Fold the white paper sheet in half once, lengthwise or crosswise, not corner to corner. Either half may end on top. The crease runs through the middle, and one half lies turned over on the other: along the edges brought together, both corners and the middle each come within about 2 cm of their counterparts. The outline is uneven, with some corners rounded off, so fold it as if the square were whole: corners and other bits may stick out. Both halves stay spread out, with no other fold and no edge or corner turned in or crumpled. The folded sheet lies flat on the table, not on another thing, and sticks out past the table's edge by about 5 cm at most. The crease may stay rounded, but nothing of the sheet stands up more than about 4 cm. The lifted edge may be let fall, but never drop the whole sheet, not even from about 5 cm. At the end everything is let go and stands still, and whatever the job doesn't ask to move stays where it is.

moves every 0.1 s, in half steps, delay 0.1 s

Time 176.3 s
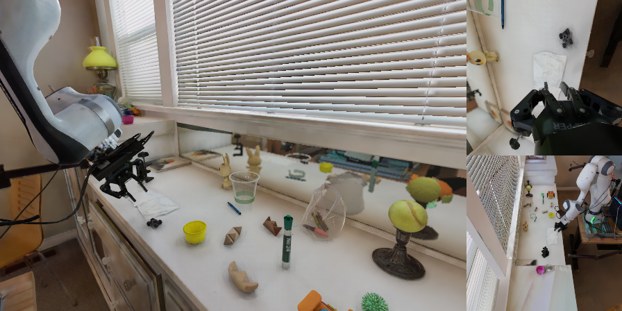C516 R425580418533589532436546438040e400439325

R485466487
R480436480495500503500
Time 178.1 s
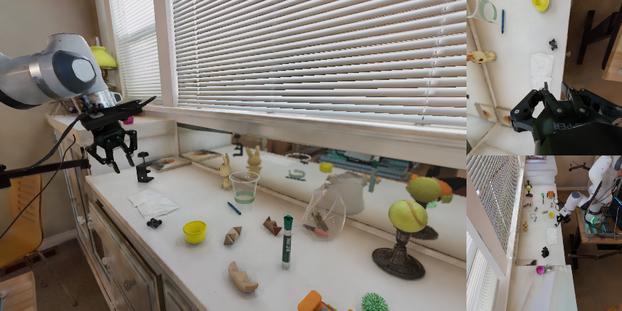C516 R419555412518597517430525433040e390434301

R501494501
R501496501
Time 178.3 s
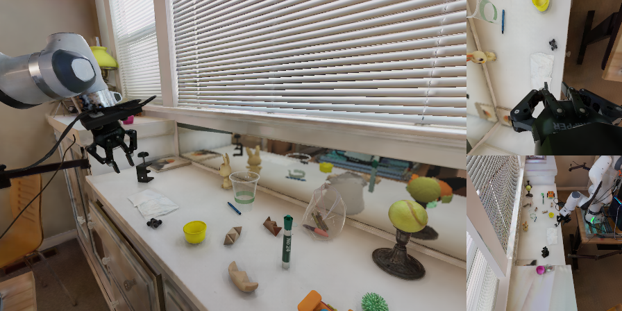C516 R419555412518597518430525433040e390434300

hold
hold
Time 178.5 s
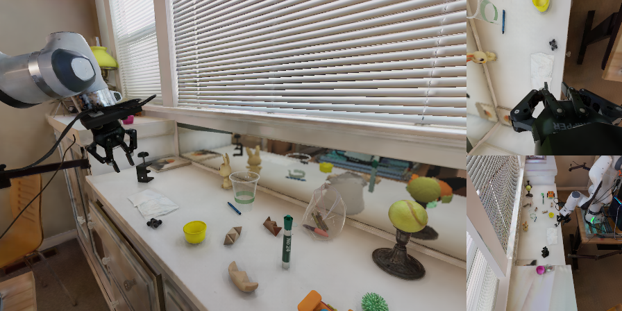C516 R419555412518597518430525433040e390434300

hold
hold
